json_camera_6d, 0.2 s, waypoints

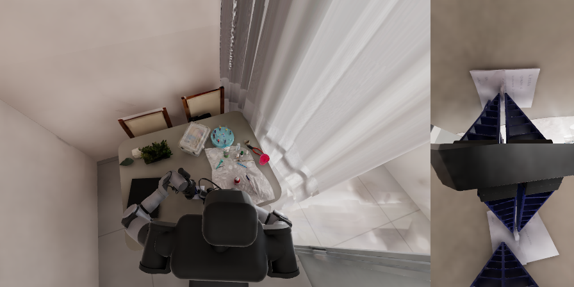R -103 359 1204, -75 14 65, 24 -86 46, 0. L -129 334 1212, 25 48 84, 8 -88 47, 9. Camera 1239, -1 -47 -88
{"right": {"position": [-0.103, 0.359, 1.204], "rotation": [-0.622, -0.497, -0.604, 0.237, -0.856, 0.460], "gripper": 0.000}, "left": {"position": [-0.129, 0.334, 1.212], "rotation": [-0.963, 0.050, 0.263, 0.084, -0.877, 0.473], "gripper": 0.009}}

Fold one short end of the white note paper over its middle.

{"right": {"position": [-0.103, 0.361, 1.207], "rotation": [-0.627, -0.495, -0.601, 0.233, -0.856, 0.462], "gripper": 0.000}, "left": {"position": [-0.129, 0.334, 1.212], "rotation": [-0.963, 0.050, 0.263, 0.084, -0.877, 0.473], "gripper": 0.000}}
